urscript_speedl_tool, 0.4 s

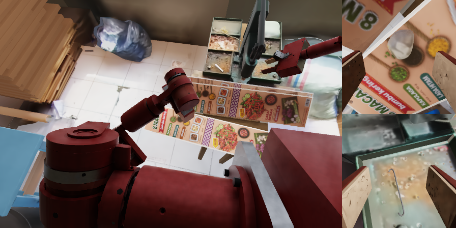R 368 664 490, -55 79 28, 45 0 89, 50. L -22 680 294, 0 100 7, 55 6 -83, 59. Camera 1387, -8 92 39, 100 8 0

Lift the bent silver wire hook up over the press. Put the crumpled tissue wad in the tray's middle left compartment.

speedl(in_tool([-0.002, -0.001, 0.013, -0.01, 0.00, 0.01]), a=5) # right
rq_move(179) # right
speedl(in_tool([0.006, -0.001, 0.009, 0.01, -0.01, -0.02]), a=5) # left
rq_move(105) # left
